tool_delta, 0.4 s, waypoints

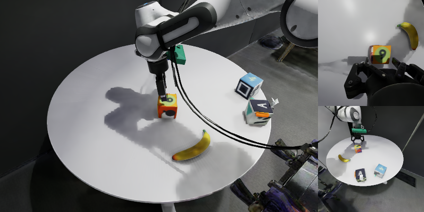R 26 583 653, 20 97 -13, -2 -13 -99, 84. Camera 679, 0 70 71, 100 -1 0

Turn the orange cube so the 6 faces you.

R504500507499499503500
